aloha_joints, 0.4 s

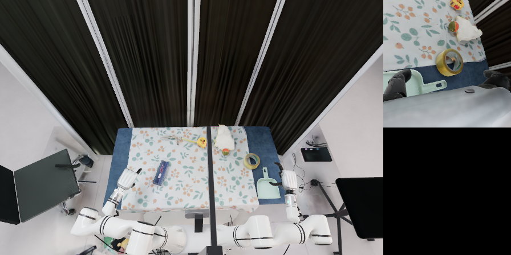R joints 1 -67 5 -82 -85 88 15, 348 -443 197, 58 52 -63, 80 -22 56, 106, tips -5 66 143, -9 160 139, -19 85 83, -35 87 75, -51 85 66. L joints -16 -73 7 -73 99 88 10, 347 359 144, 38 -33 -87, 75 -43 49, 84, tips 3 74 139, 14 146 144, 24 79 93, 38 81 81, 52 81 67. Camera -86 48 1362, 54 -1 -84, -1 -100 1
[-0.283, -1.270, 0.115, -1.269, 1.723, 1.542, 0.179, 0.81, 0.003, 0.074, 0.139, 0.014, 0.146, 0.144, 0.024, 0.079, 0.093, 0.038, 0.081, 0.081, 0.052, 0.081, 0.067, 0.013, -1.171, 0.087, -1.440, -1.477, 1.533, 0.255, 1.00, -0.005, 0.066, 0.143, -0.009, 0.160, 0.139, -0.019, 0.085, 0.083, -0.035, 0.087, 0.075, -0.051, 0.085, 0.066]

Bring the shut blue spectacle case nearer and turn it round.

[-0.427, -1.288, 0.175, -1.094, 1.897, 1.531, 0.246, 0.80, 0.003, 0.074, 0.139, 0.014, 0.146, 0.144, 0.024, 0.079, 0.093, 0.038, 0.081, 0.081, 0.052, 0.081, 0.067, 0.013, -1.171, 0.087, -1.440, -1.477, 1.533, 0.255, 1.00, -0.005, 0.066, 0.143, -0.009, 0.160, 0.139, -0.019, 0.085, 0.083, -0.035, 0.087, 0.075, -0.051, 0.085, 0.066]
